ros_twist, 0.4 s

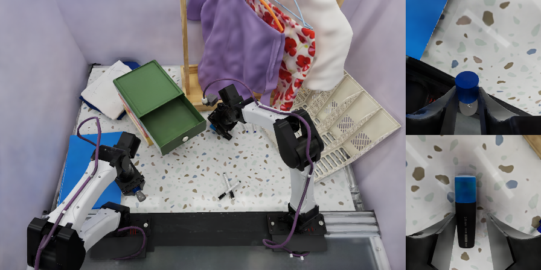R 389 -60 22, 31 38 -87, 77 -64 0, 43. L 113 255 82, 8 7 -99, 61 -80 -1, 26. Camera -157 31 973, 48 -1 -88, -1 -100 1

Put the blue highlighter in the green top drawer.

right_twist: {linear: {x: -0.002, y: -0.002, z: 0.000}, angular: {x: 0.00, y: 0.03, z: 0.00}}
right_gripper: {position: 0.039}
left_twist: {linear: {x: 0.000, y: 0.000, z: 0.000}, angular: {x: 0.00, y: 0.00, z: 0.00}}
left_gripper: {position: 0.000}
